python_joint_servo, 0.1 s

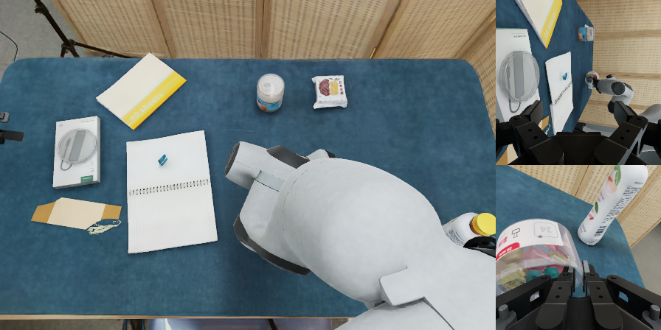R joints 31 29 -7 -125 -47 104 82, 436 -248 79, -13 -87 -47, -90 -9 42, 8. L joints 39 65 16 -55 -64 58 2, 551 536 158, 7 -96 -26, 2 -26 97, 85. Camera 234 -14 824, 37 3 -93, 7 -100 -1
right.servo_j([0.542, 0.501, -0.127, -2.180, -0.815, 1.816, 1.427])
right.gripper.move(0.008)
left.servo_j([0.681, 1.138, 0.281, -0.954, -1.120, 1.015, 0.043])
left.gripper.move(0.085)

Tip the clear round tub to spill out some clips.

right.servo_j([0.584, 0.580, -0.150, -2.099, -0.861, 1.740, 1.500])
right.gripper.move(0.000)
